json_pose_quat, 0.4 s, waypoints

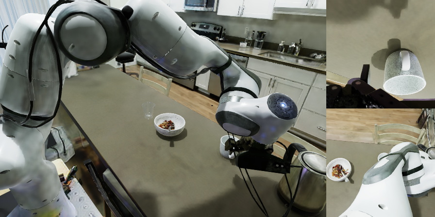R 594 -337 121, 42 26 -87, -56 83 -2, 87. Camera -13 -503 617, 62 61 -49, 71 -70 3
{"arm": {"position": [0.594, -0.337, 0.121], "rotation": [0.245, -0.286, 0.924, 0.064], "gripper": 0.087}}

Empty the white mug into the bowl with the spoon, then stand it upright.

{"arm": {"position": [0.578, -0.328, 0.122], "rotation": [0.228, -0.294, 0.925, 0.075], "gripper": 0.088}}
